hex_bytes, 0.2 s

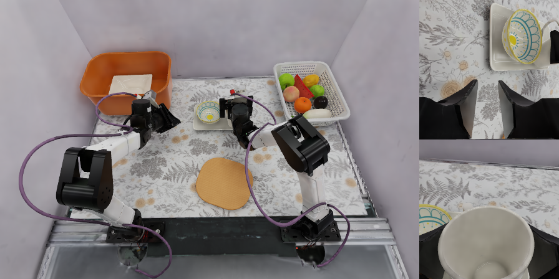R 87 755 639, -8 13 99, 100 -3 8, 81. L -162 744 537, 38 54 75, 81 -59 1, 28. Camera 852, -2 86 52, 100 2 0

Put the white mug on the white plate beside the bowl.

7D47F88298039077FD8FE800800800800800800AF2
